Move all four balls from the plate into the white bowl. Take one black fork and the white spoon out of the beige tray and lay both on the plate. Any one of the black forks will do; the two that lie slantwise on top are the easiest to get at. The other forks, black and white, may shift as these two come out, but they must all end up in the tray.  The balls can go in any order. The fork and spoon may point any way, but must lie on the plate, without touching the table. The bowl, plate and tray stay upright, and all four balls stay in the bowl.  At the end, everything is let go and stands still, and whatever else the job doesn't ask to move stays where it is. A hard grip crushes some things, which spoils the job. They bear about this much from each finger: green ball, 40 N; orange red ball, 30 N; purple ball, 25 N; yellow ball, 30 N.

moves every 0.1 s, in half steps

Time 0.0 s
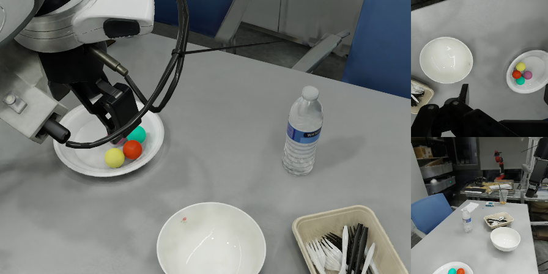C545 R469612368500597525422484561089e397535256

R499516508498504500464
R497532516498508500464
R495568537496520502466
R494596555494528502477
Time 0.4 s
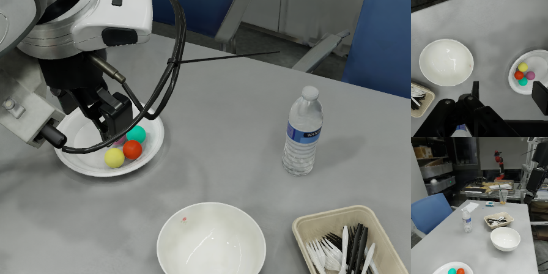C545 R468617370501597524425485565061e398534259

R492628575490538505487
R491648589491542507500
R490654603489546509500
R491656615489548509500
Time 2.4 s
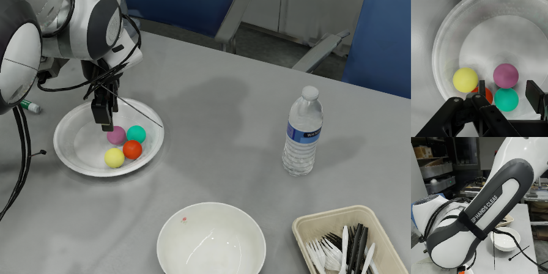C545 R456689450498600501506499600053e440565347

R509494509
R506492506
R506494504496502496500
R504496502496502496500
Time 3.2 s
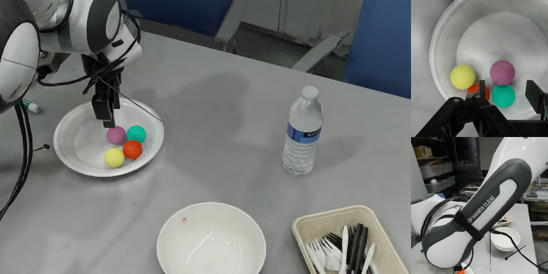C545 R456688451500600500507500600053e440566348

hold
hold
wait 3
R500512500
R500526502
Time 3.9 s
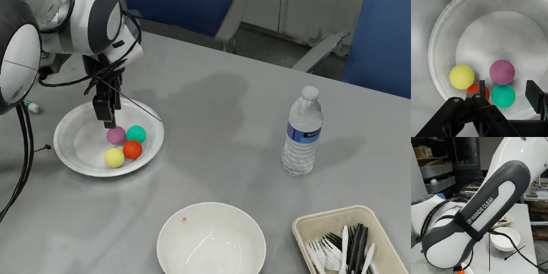C545 R457689452500600499507501600053e440566348

R500542504
R501554508
R501550512
R501542516
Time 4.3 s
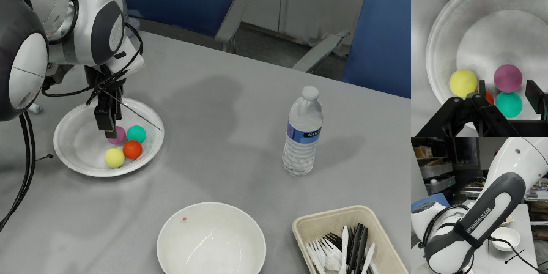C545 R456695451499600497507503600053e440570350

R501526516
R501512514
R501520514
R501530512
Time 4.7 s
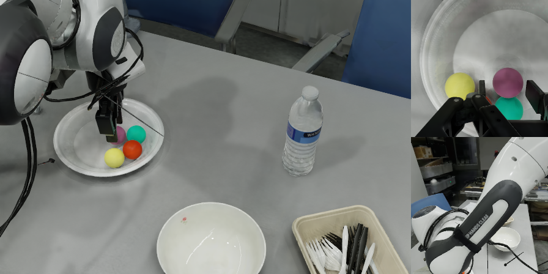C545 R456698451499600497507503600053e440572351

R501538510
R501542510
R501530512
R503518512
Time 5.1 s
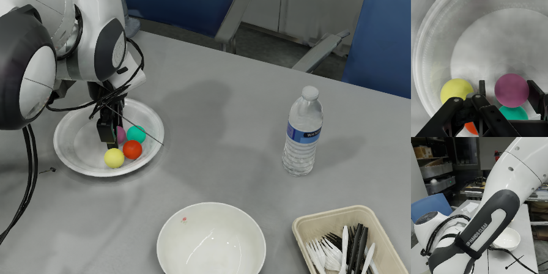C545 R456704451499600497507503600053e441575353

R503506512
R503500512
R501500512
R501500510
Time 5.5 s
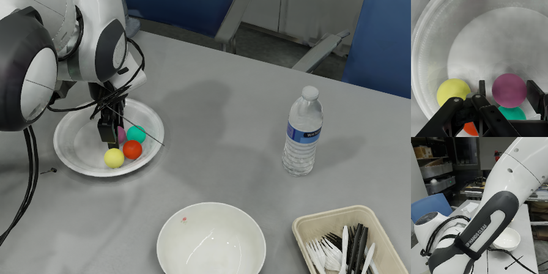C545 R457704452499600498507502600053e441576353

R500502506504500500487
R500502502502500500487
R500504500502500500489
hold
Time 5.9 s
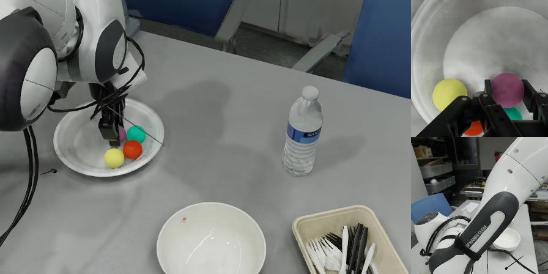C545 R457704453500600500507500600039e441576353

hold
R498502496
R498488496
R498476494
R498448494
R498420494
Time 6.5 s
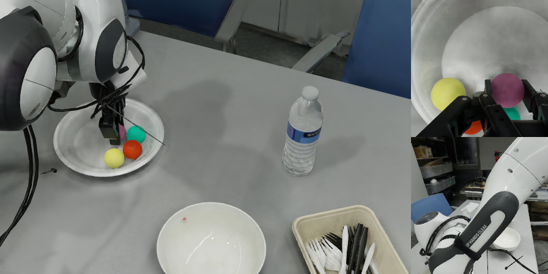C545 R457702454500600501507499600039e440575353

R497406492
R495402486
R490418479
R488438477494500504500
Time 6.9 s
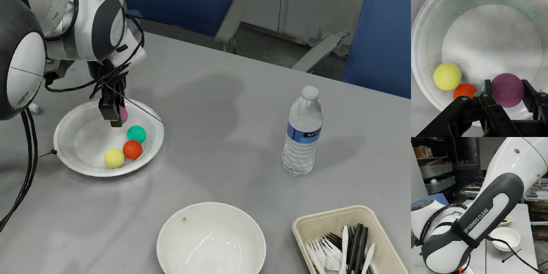C545 R458692455502600502507498600039e439570350

R486460475494500504500
R484474477494500504500
R484482477494500506500
R486482479494502506500
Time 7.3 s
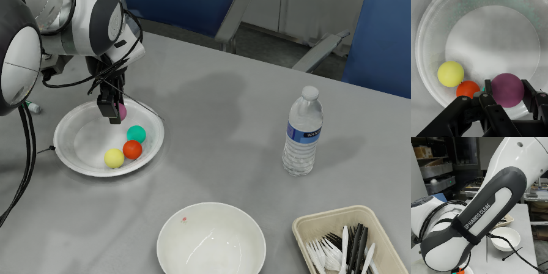C545 R458690455502600502506498600039e439568349

R486482481494502506500
R489480483494502504500
R489480485
R491484489
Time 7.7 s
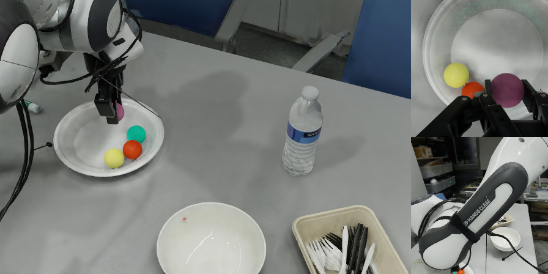C545 R457688453501600500508500600039e439567349

R493492492
R498498496
hold
R502506502
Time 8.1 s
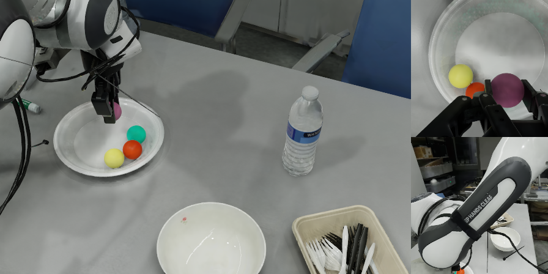C545 R456687452500600499508501600039e438566348

R502504504
R504504504
R504502504
R504502504
R502502506
R502502506
R502502506
R502502506
R502502506
R500502506
R500502506
R500504506
R500504504
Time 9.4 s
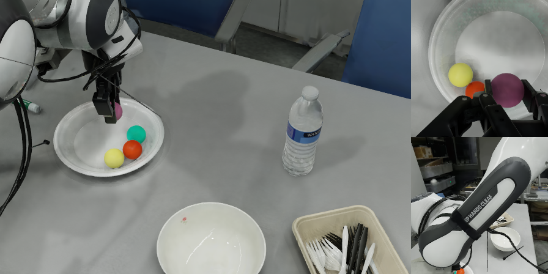C545 R457687452500600499507501600039e439566348

R498504504
hold
hold
hold
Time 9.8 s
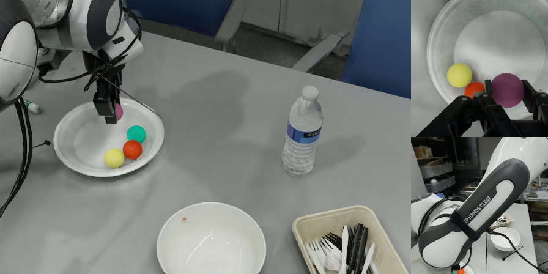C545 R457687453500600499507501600039e439566348

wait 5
R504484494
R505470490
R525456462
R543442430
R567448386
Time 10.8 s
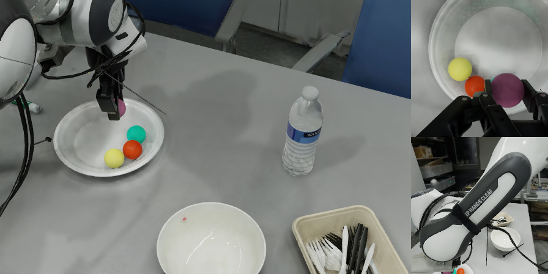C545 R460684451500600500507500600039e440564346

R583458351
R589470330
R588480321
R584484319
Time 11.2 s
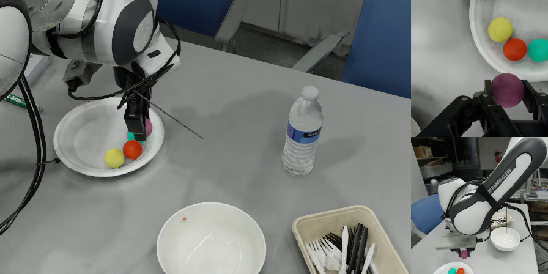C545 R475681432499600499507501600039e443554336

R580484319
R576484321
R576484323
R575484326
